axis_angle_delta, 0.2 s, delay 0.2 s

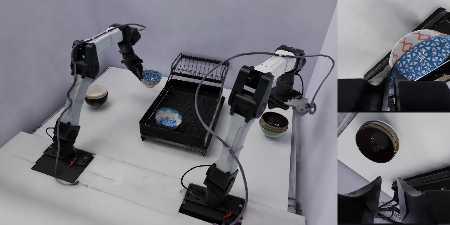R 380 -440 201, 15 -14 -98, -76 62 -21, 29. L 451 189 160, 20 -20 -96, 71 -64 28, 5. Camera -584 -359 820, 75 29 -60, 36 -93 0

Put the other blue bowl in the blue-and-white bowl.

right position: -0.2 0.1 -0.1; rotation: 0.34 0.78 0.52 1.3; gripper: 3.0
left position: -8.7 -9.5 6.2; rotation: -0.26 -0.46 -0.85 6.1; gripper: 0.0
